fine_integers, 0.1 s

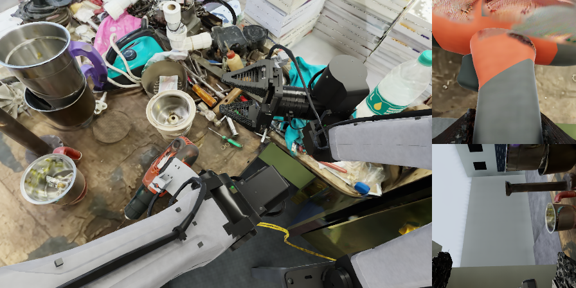R 343 -49 264, 24 97 0, -5 1 -100, 84. L 209 29 129, 50 21 -84, 69 -69 23, 43. Camera 73 25 633, 43 -10 -90, -14 -99 4
34346,-4905,26444,-15590,2343,-1515,8409,20862,2860,12874,27338,12387,8850,4251

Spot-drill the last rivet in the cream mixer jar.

34346,-4904,26445,-15590,2342,-1516,8430,21080,6878,12321,27969,12257,10371,0
